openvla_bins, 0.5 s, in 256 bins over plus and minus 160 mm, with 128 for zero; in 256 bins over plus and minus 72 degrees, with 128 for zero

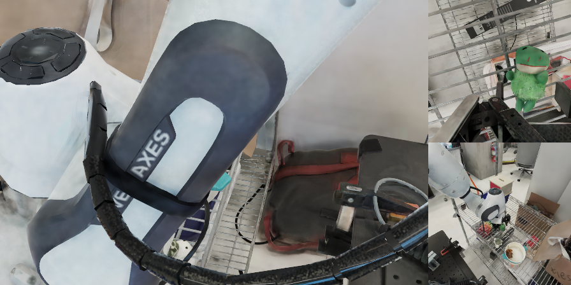R -185 153 665, -16 64 75, -87 -46 20, 62. Camera 594, 0 -73 -69

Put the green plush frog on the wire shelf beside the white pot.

132 93 91 128 128 128 178
